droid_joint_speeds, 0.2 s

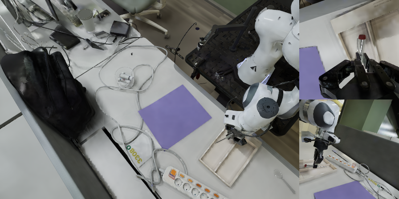R joints 19 13 2 -155 -3 167 41, 376 142 68, 0 -1 -100, 30 95 -1, 14. Camera 835 95 983, -29 -35 -89, -75 66 -1

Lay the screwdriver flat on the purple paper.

[-0.06, -0.01, 0.05, -0.01, -0.04, 0.00, 0.02, 1.00]
